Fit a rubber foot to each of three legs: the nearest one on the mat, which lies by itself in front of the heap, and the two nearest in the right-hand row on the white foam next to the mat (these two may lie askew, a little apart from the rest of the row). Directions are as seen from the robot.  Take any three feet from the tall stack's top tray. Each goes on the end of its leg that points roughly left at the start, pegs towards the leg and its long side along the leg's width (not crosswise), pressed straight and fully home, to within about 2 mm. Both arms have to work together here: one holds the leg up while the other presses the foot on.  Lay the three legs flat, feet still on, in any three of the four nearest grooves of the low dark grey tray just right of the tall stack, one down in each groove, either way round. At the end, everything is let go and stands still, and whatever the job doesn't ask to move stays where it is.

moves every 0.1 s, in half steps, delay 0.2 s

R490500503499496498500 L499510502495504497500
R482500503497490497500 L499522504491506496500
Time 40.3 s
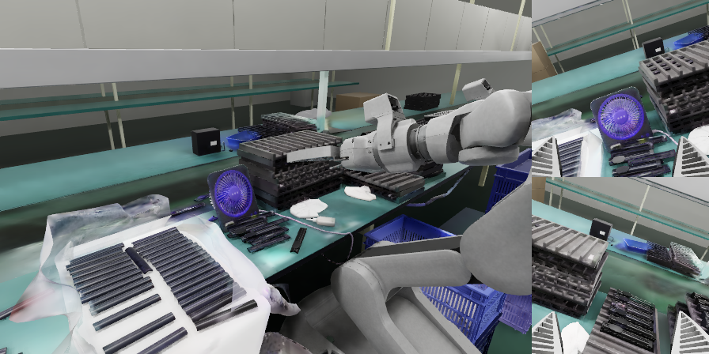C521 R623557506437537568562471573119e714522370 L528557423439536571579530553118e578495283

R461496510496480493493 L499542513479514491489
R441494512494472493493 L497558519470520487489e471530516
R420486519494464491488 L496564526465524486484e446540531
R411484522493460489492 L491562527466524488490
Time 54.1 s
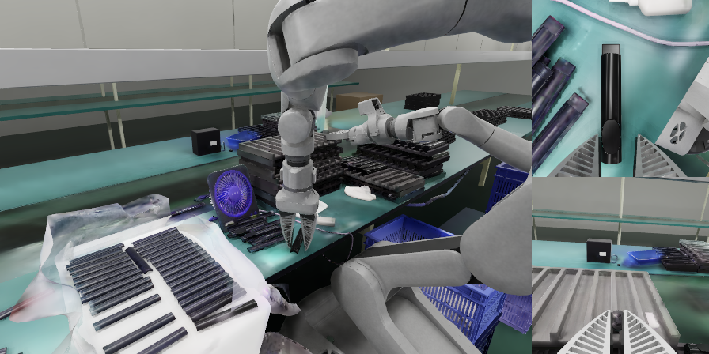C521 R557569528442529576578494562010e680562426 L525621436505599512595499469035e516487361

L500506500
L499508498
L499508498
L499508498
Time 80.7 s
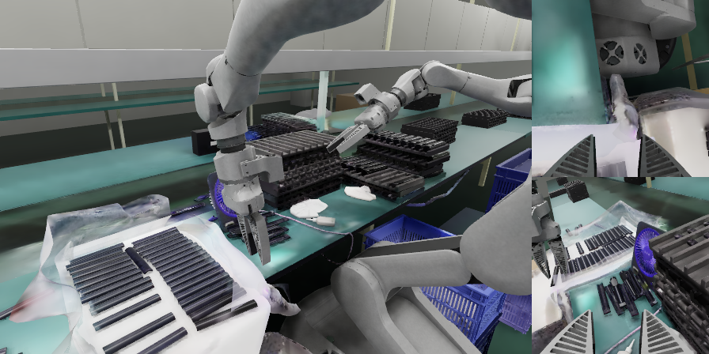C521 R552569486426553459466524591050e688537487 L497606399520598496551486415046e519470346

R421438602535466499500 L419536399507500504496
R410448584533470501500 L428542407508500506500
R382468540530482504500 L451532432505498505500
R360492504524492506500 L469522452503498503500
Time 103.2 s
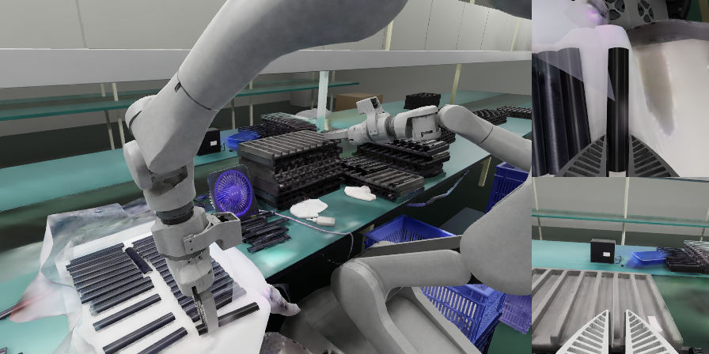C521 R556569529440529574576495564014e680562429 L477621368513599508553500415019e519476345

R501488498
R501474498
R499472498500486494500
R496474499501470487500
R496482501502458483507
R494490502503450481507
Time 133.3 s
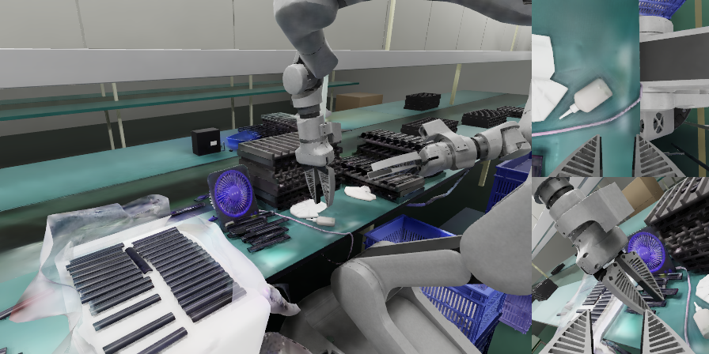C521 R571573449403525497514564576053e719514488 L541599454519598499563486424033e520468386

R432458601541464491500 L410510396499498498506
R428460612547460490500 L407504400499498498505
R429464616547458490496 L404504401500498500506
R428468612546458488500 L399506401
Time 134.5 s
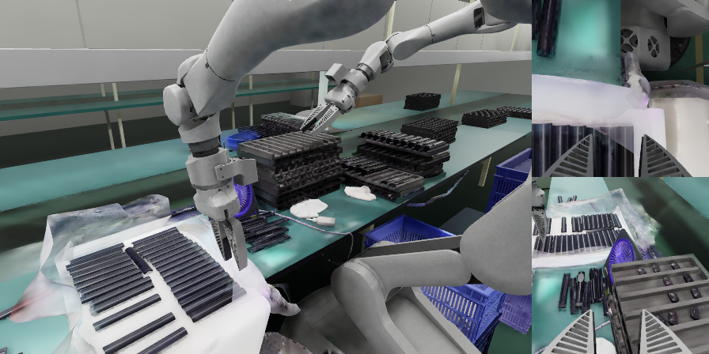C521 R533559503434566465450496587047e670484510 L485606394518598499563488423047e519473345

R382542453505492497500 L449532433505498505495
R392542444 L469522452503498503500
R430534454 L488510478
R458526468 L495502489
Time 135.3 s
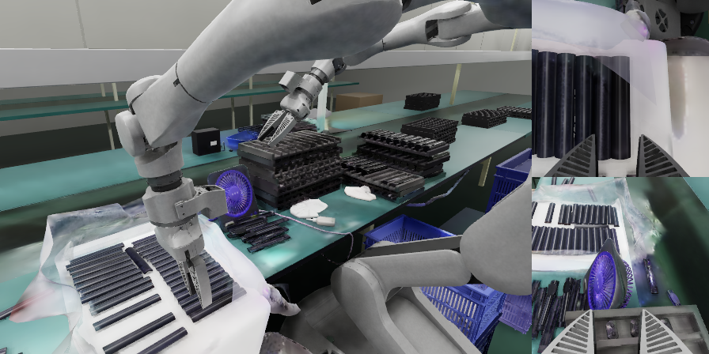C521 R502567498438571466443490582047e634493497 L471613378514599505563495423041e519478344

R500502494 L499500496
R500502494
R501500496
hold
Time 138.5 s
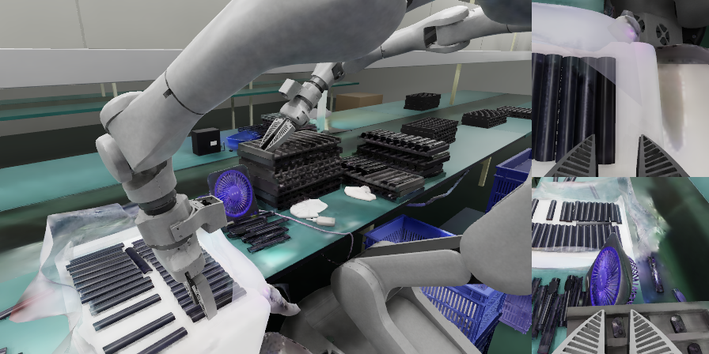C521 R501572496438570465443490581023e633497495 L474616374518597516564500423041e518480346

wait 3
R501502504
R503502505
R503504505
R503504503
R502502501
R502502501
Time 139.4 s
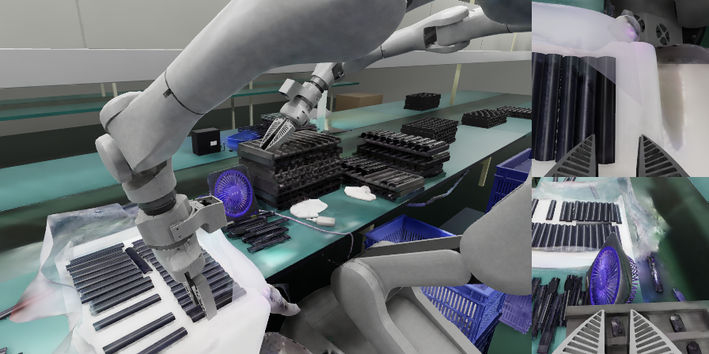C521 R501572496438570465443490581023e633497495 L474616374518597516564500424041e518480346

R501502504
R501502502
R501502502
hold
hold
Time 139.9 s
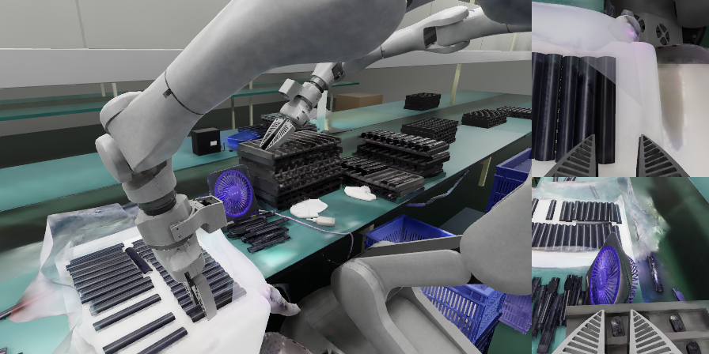C521 R502572496438570465443490581023e633497495 L474616374518597516564500424041e518480346

hold
Le494494531
hold
L480484520
L492492517
hold
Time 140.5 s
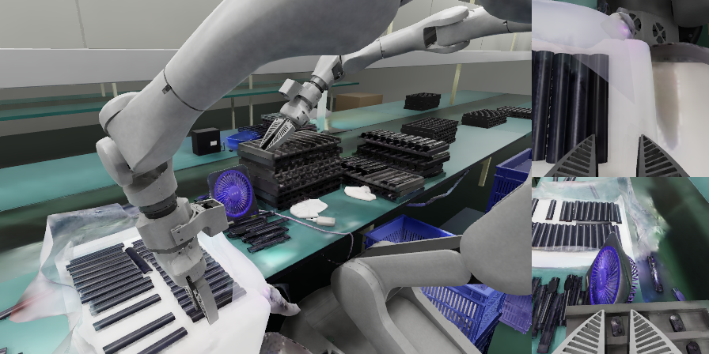C521 R502572496438570465443490581023e633497495 L474617373519597515564499423041e518479349

L497498505
L495496512
L498496507
L497496503
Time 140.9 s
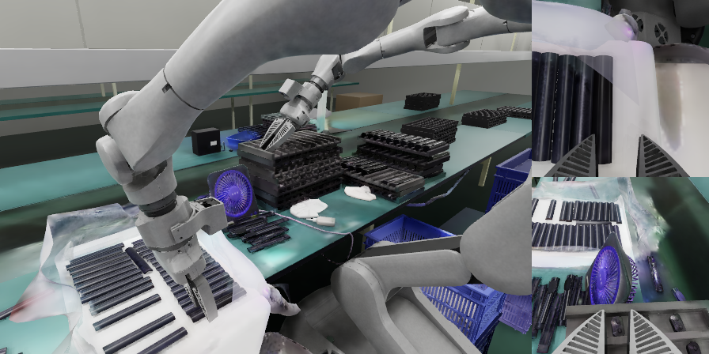C521 R502572496438570465443490581023e633497495 L474617373519597515564499424041e518479349

hold
hold
hold
R501502502500500500486
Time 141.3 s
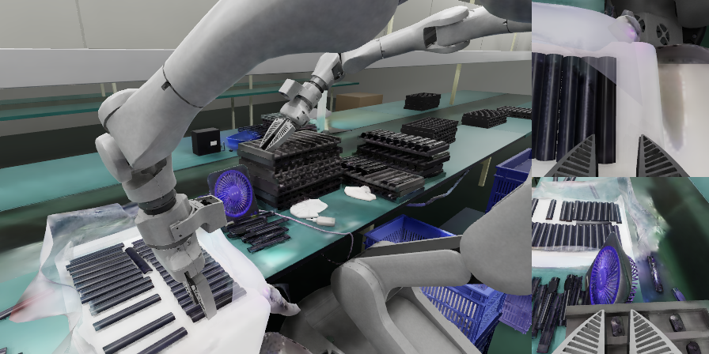C521 R502572497438571465443490581023e633497495 L474616374518597516564500424041e518479349

R502502501500500500486
R501502504500500500493
hold
hold
hold
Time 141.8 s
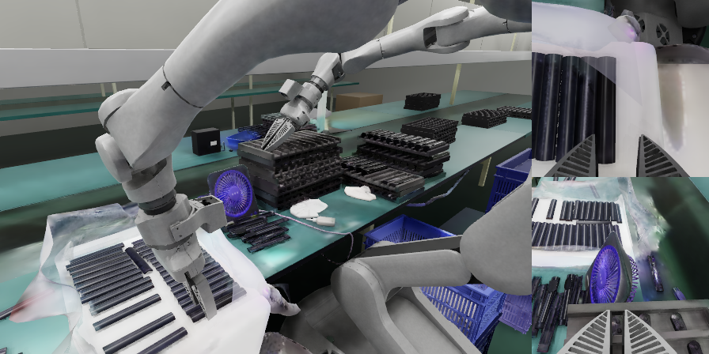C521 R502572497438571465442490581011e633497495 L474616374518597516564500424041e518479349

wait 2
R500486500 L500502500498500501500
R500470500 L500504500497500503500
R503456503501504502500 L500506500494500508500
R506446507499510504500 L498508501490500511500
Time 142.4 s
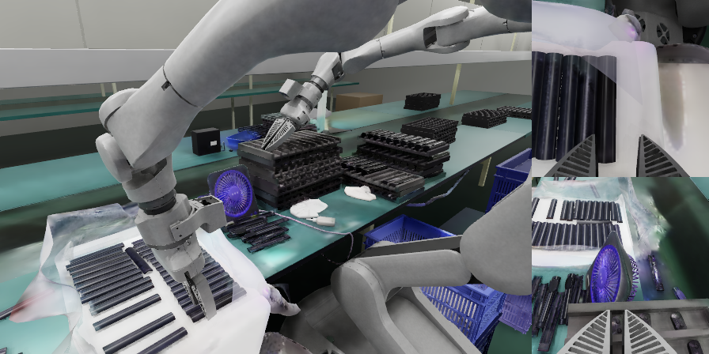C521 R502572497439571465442491581011e634496496 L474616374518597515565500424041e518478349

R520460513498518509500 L496502507494498510500
R530476519499526511500 L496500507498498507500
R544488524497534513500 L499504502e501496502
R551488528498538515500 L500508500
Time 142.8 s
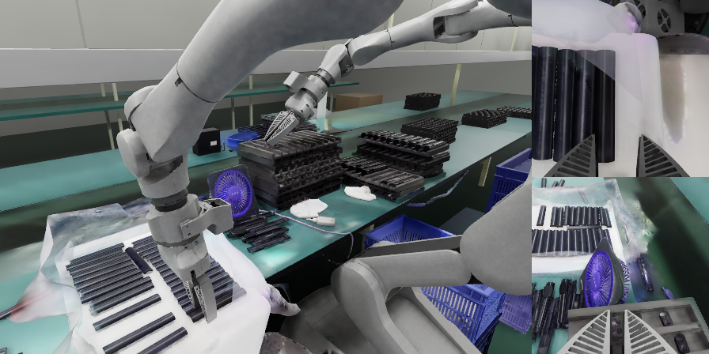C521 R505566499433569472451488586011e643490502 L474618374512599510565500424041e519475345

R558490530498540517500 L497506505
R560490532498542517500 L496506499
R563496529496544518500 L497506495
R563496527494546518500 L497504497
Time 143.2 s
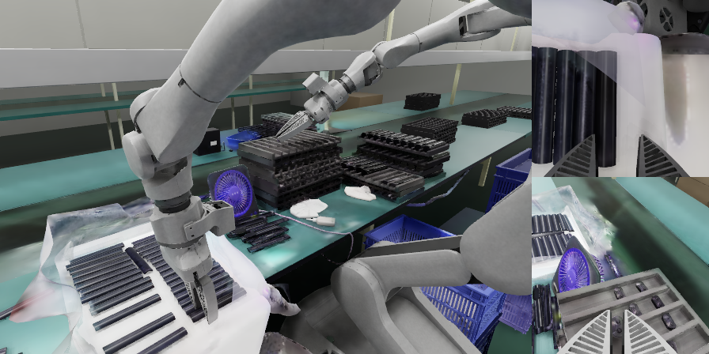C521 R514565506421561493478483596011e663489509 L474619374511599510565500424041e519474346

R563498527494546518500 L497502497
R562500525495546520500 L495502497
R562502525495546520500 L495502497
R562502523495546520500 L495502497
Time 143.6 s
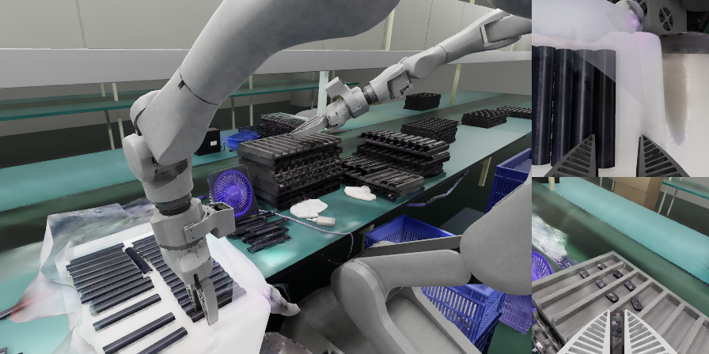C521 R527565514416551520513483598011e679495509 L474620374511599510565500424041e519475347

R561502525495546520500 L497502497498500501494
R562506523494546518500 L497502497498500501494
R542506512495532514500 L499502496500500500490
R521502501496518509500 L499502496500500500493
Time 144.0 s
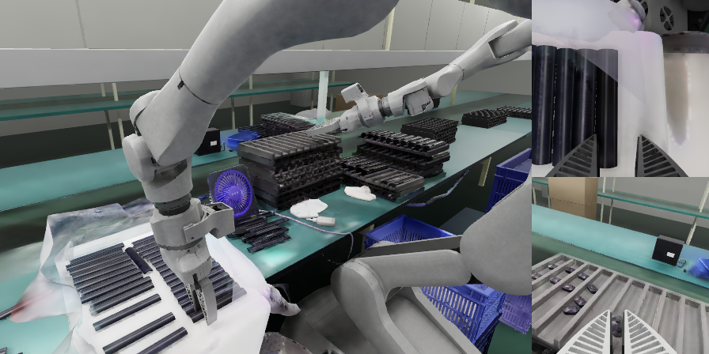C521 R540565522422540548548488587011e685505506 L474620375511599509565500424037e518475347

R514496505498514507500 L501502496498500501488
R537538500496516499500e548680386 L501502496498500501492
R551558497493520498500e537692350 L503502497499500498491
R558562501492524500500e524676332 L506502498499502498495
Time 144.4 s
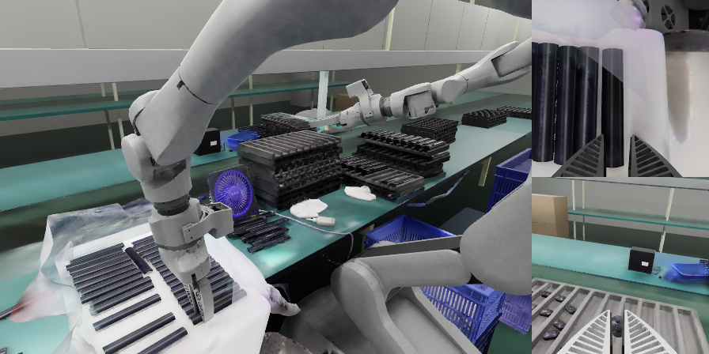C521 R542558525425532558559493580011e687521498 L473620374510599509565500424022e518475347

R570566508490532503500e509666301 L506494498
R574568507487538506500e493638293 L504486499
R559568495486530504500e487588340 L501482504500500500517
R531552484488516503500 L498482509502500501517
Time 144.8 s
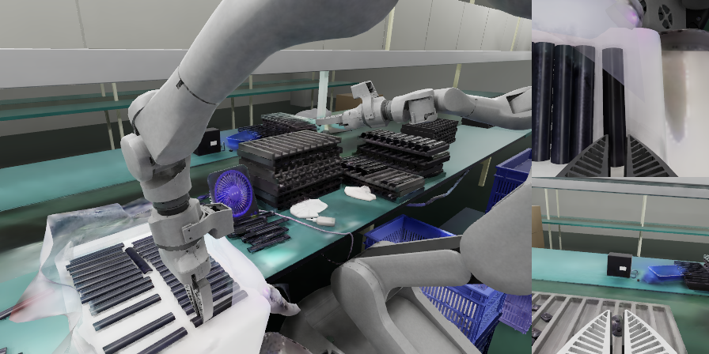C521 R550558530434527571572495569011e689548475 L473620373511599508564499424015e518475347

R512516497495508503500 L498486509502500501520
R503500505e487514460 L498488509502498499512
R500496506e489512468 L498494507502500499507
R498510494 L498496507
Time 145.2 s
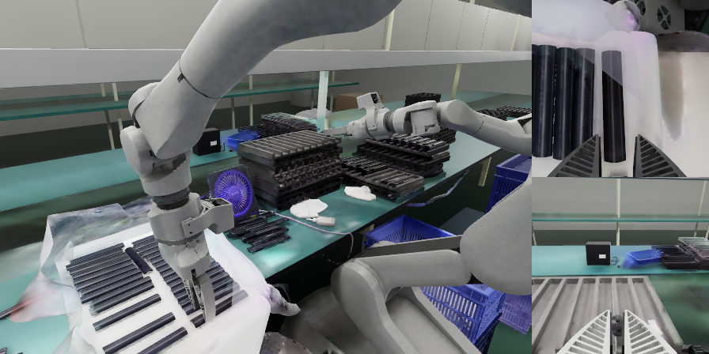C521 R556565529442529576580500561011e687558456 L474617373511599508564499424037e519473345

L495496505
L493496506
L495498505
L495498505
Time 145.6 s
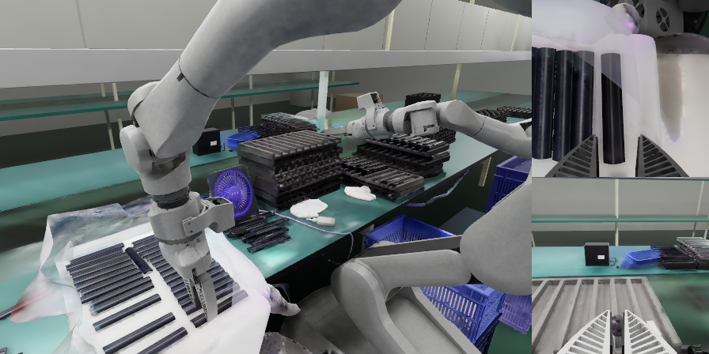C521 R556566529442530576580500560011e686559452 L474617373512599509564499423040e519473344

L497498503
L497498503
hold
hold
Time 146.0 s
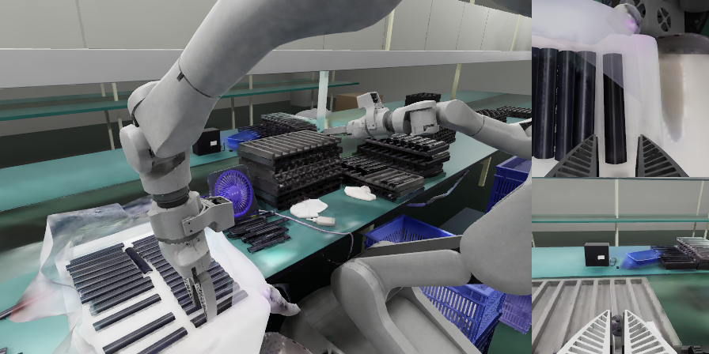C521 R556565529442530576580501560011e686559452 L474617374512599509564500423040e519473345

hold
hold
R500500500497500497500 L501502496500494500496
R500500500494500493500 L500506492500488500500
R499494502493500489500 L505510495500492500500
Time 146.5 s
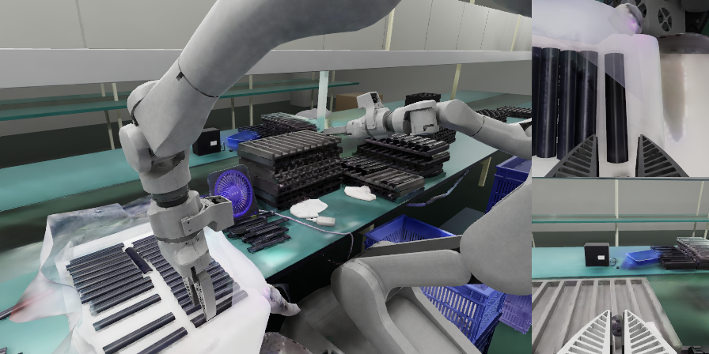C521 R556565529442529576580501560011e686559452 L473616374511599509564500423040e519473345

R497496503490500486500e443508472 L508514500
R494496500488498487500e430508461 L509514502
R492500492486498487500 L506514500
R493502489491498490500 L504512499
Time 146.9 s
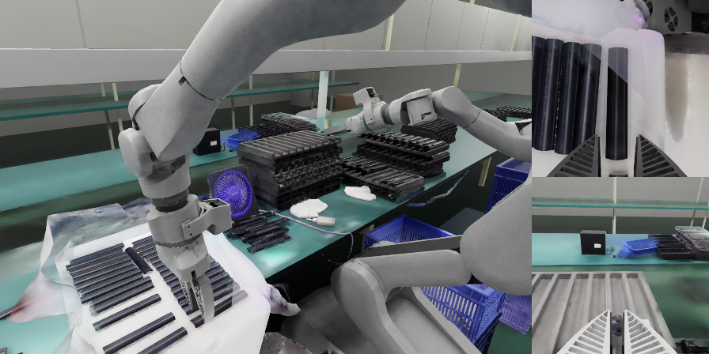C521 R556566531446539574580498560011e678559450 L473618373510599510568500427036e519474344

R492498494494498493500 L501512498
Re470500471 L501510498
R498502499e479500466 L501508498
R498508492 L501506498
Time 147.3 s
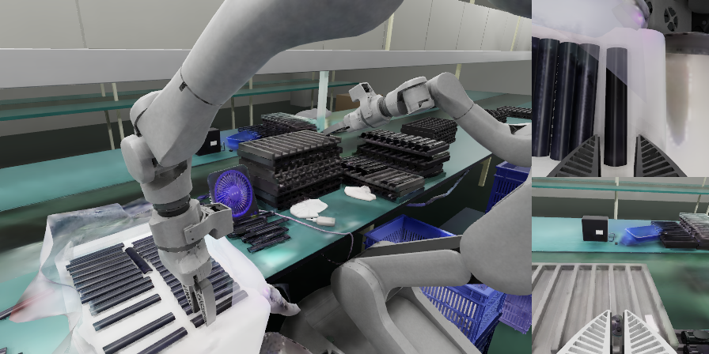C521 R555566531448546572580496560011e669560445 L473620373510599510568500427036e519475345

R501506496
R504504499e491500473
R504504499e487500466 L500502500
R500508492 L500502500500500500477
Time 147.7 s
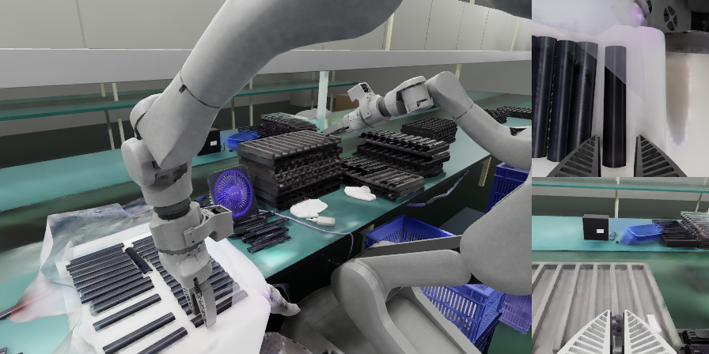C521 R555567531448547571580496561011e666560441 L473621373510599510568500427036e519475346

R501506496 L502502499500500500477
R502504499e492498477 L502500499500500500491
R502504499e488498472 L502500499500500500495
R500506494 L501502498498500499495
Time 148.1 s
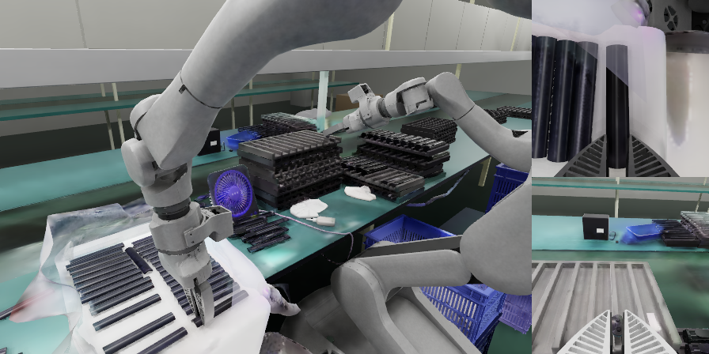C521 R555567530448546571579496561011e664560437 L473621373510599510568500427019e519475346

R501504498 L504502499498500499495
R502504499 L500500500500500500505
R502504501e495498483
R502504501e494498479
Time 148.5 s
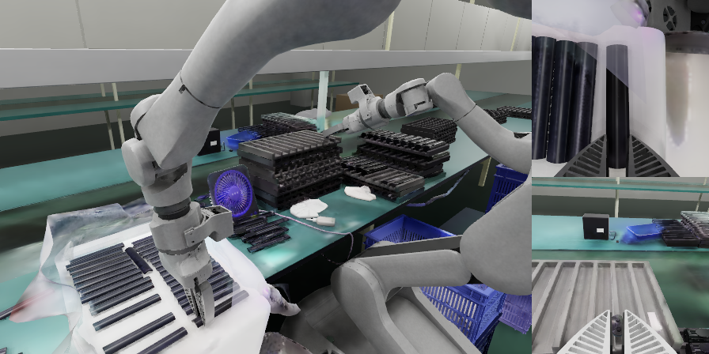C521 R555568530447547571579497561011e663560433 L473621373511599509568500427019e518475347

R501506496
R501504498
hold
R502502499
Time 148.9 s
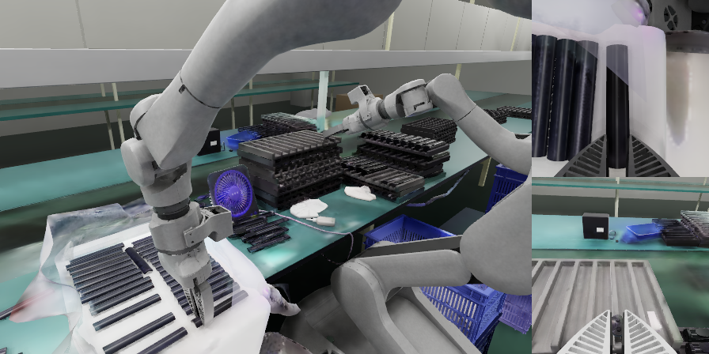C521 R555568530448547571579497561011e662559431 L473621373511599510568500427019e519475347

hold
R500502500
Re496498486
R500502500e496498485
R499504496
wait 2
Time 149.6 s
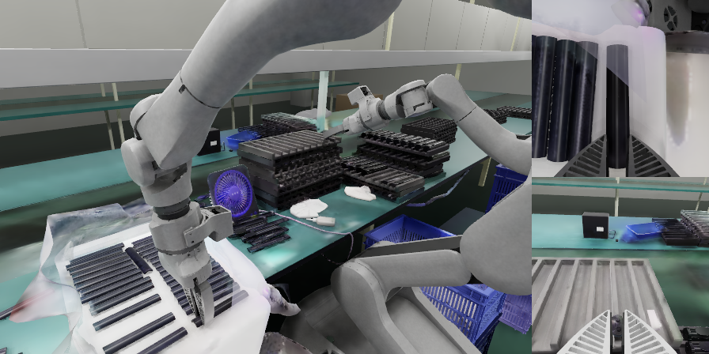C521 R555569530448547571579496561011e662559430 L473621373511599510568500427019e519475347

hold
hold
hold
hold
hold
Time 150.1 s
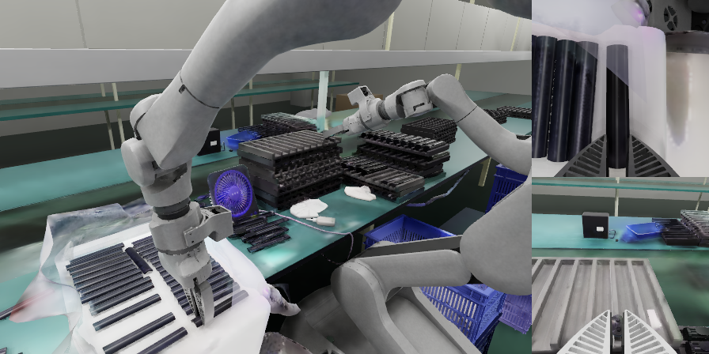C521 R555569530448547571579496561011e662559430 L473621373511599510568500427019e518475347

R500500500500500500504
hold
hold
hold
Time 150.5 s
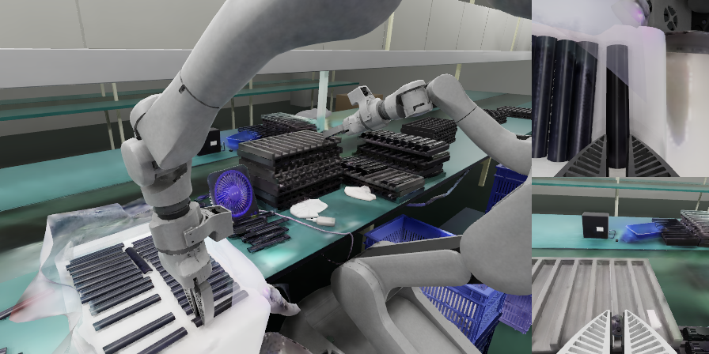C521 R555569530448547571579496561012e662559429 L473621373511599510568500427019e518475347

hold
hold
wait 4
R500500500500500500513
R500500500500500500513
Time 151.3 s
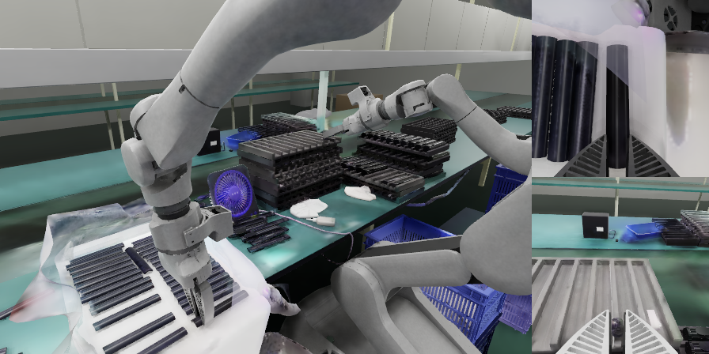C521 R555569530448547571579496561013e662559429 L473621373511599510568500427019e518475347

R500500500500500500508
hold
hold
hold
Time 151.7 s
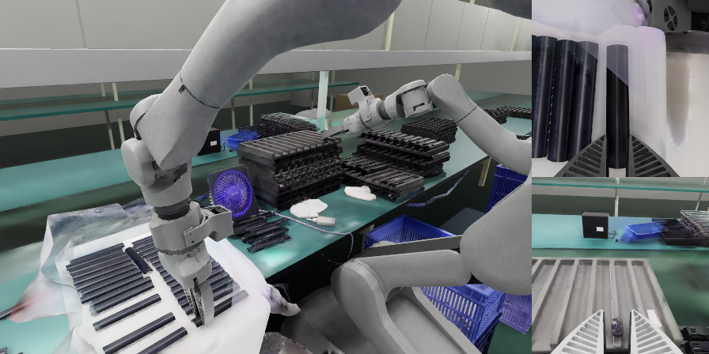C521 R555569530448547571579496561025e662559429 L473621373511599510568500427019e518475347

hold
R500502500503500503500
R500502500505500505500
R498502499511498510500
R498504501516496514500
R502510499519496518500
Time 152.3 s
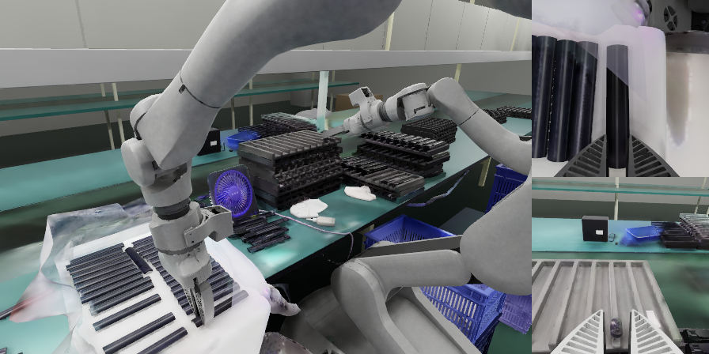C521 R555569530446543572579497561025e666560429 L473621373511599510568500427019e518475347

R504512499522496521500
R503512497522496521500
R503512497522494519500
R501510496519494518500
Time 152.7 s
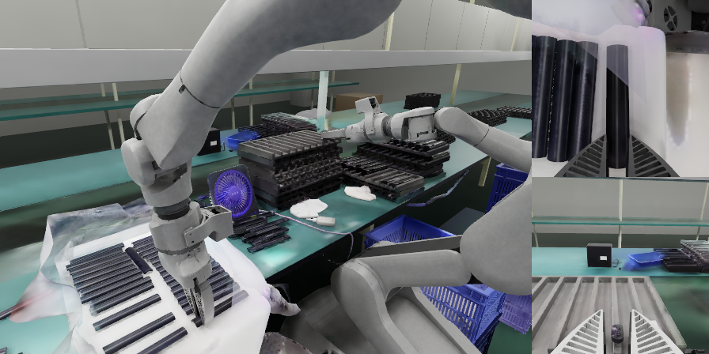C521 R555569531440525576578499562025e680562428 L473621373511599510568500427019e518475347

R501510498519496516500
R501508496513498511500
R501504496508498508500
R499506496503498505500
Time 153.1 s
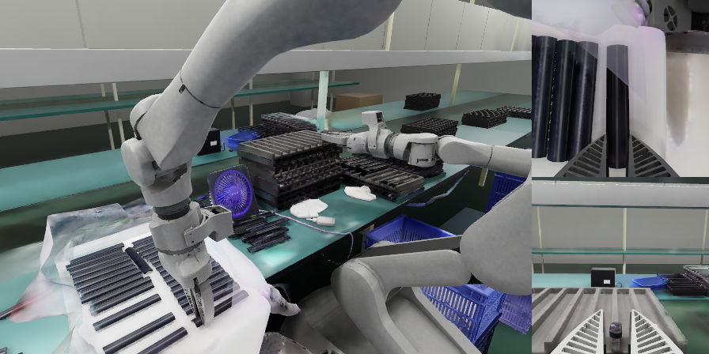C521 R555570531436508576577500564025e687561428 L473621373511599510568500427019e518475347

R499512496
R498512494
R497510495
R497506495
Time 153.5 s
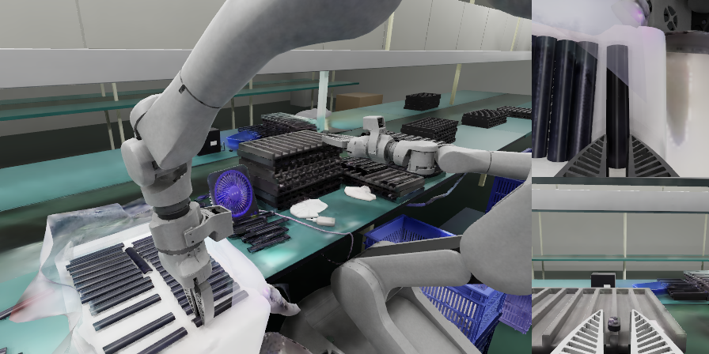C521 R556572531436504576576500564025e687561428 L473621373511599510568500427019e518475347

R497502495
R497498495
R497498497
R497498497
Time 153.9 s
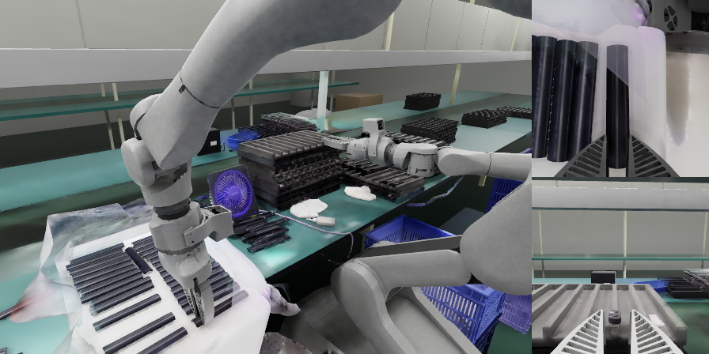C521 R556573531436505576576500564025e687561428 L473621373511599510568500427019e518475347

R497498497
R497498497
hold
hold
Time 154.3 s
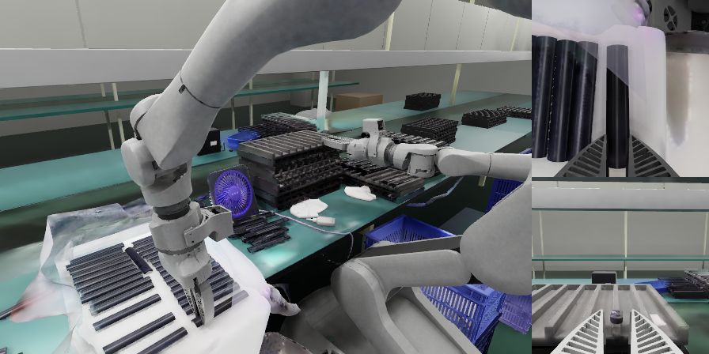C521 R555573531435504576576500565025e687561427 L473621373511599510568500427019e518475347

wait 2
R500500500500500500482
R500500500500500500482
R500500500500500500494
hold
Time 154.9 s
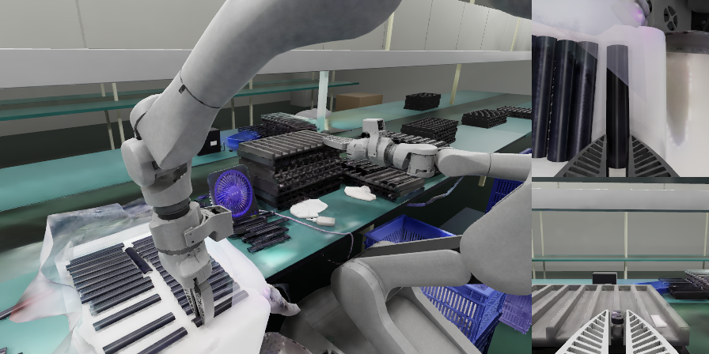C521 R555573530435504576576500565012e687561428 L473621373511599510568500427019e518475347

hold
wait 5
R503492497 L500488500
R505484495 L500474500
R505482488498498501500 L505444519502496499500
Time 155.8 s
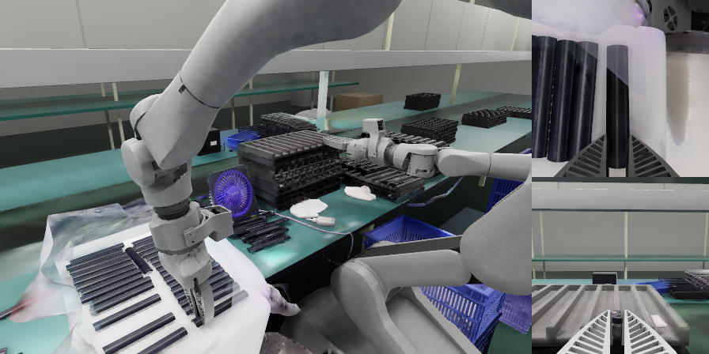C521 R555572530435504576576500565011e687561427 L473621373511599510568500427019e519475346

R507484486494498502500 L513420540504494499500
R504486476487496506500 L527416586510490497500
R502484468482492509500 L540426618514486496500
R500488461478490512500 L550434625513486494500
